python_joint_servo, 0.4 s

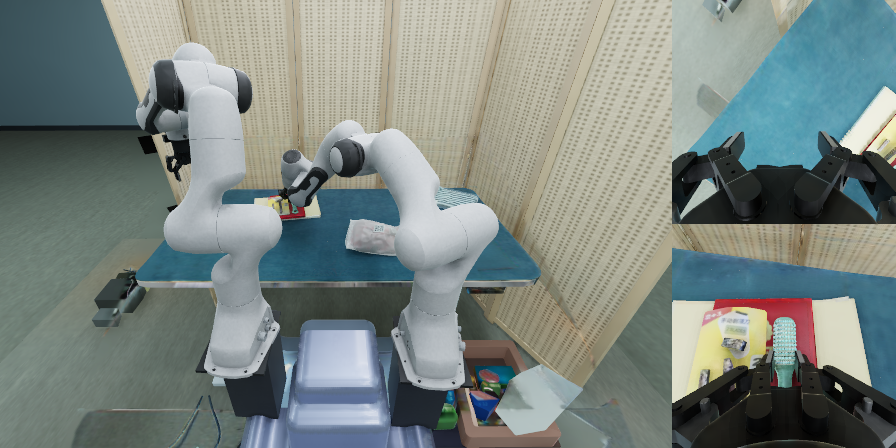R joints 32 60 3 -72 -40 160 9, 702 233 41, 54 13 -83, 24 -97 0, 24. L joints 6 22 31 -103 -12 121 -49, 535 597 222, 0 0 -100, 71 -71 0, 85. Camera -593 -40 728, 85 5 -53, 6 -100 0
right.servo_j([0.566, 1.044, 0.051, -1.256, -0.702, 2.788, 0.162])
right.gripper.move(0.024)
left.servo_j([0.107, 0.377, 0.533, -1.790, -0.212, 2.107, -0.856])
left.gripper.move(0.085)

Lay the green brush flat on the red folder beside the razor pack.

right.servo_j([0.576, 1.053, 0.039, -1.246, -0.692, 2.795, 0.148])
right.gripper.move(0.000)
